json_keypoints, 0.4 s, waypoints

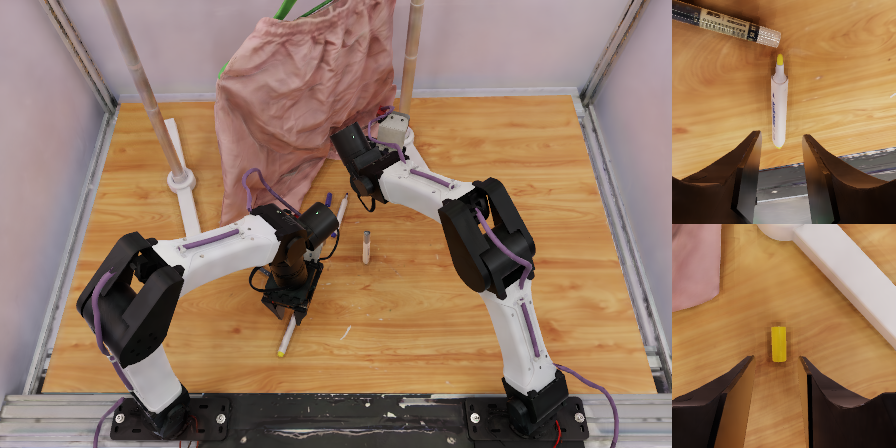R 488 -77 50, 73 -25 -63, -33 -94 -2, 34. L 180 102 48, -1 -3 -100, -29 -96 3, 33. Camera -171 -9 979, 50 3 -86, 0 -100 -3
{"right": {"points": [400.2, -47.2, 126.2, 497.1, -51.3, 50.6, 479.1, -102.3, 49.6]}, "left": {"points": [181.5, 105.5, 168.3, 172.3, 76.4, 49.3, 187.8, 126.8, 47.5]}}

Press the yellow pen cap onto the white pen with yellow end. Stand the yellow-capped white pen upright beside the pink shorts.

{"right": {"points": [413.9, -52.5, 96.2, 510.5, -56.5, 20.1, 492.6, -107.7, 19.4]}, "left": {"points": [178.4, 106.5, 134.7, 170.2, 77.5, 15.7, 185.6, 126.9, 13.9]}}
